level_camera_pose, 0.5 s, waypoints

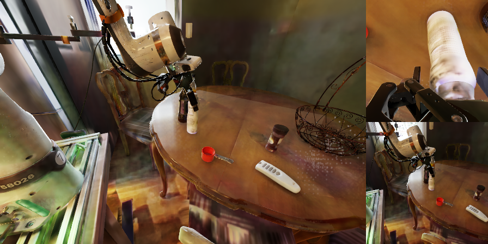R 52 267 540, 37 93 7, -19 -1 98, 77. Camera 412, 1 55 84, 100 -1 0
R513567385537593507481499598077

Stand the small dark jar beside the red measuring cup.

R513550384537593507481500598076
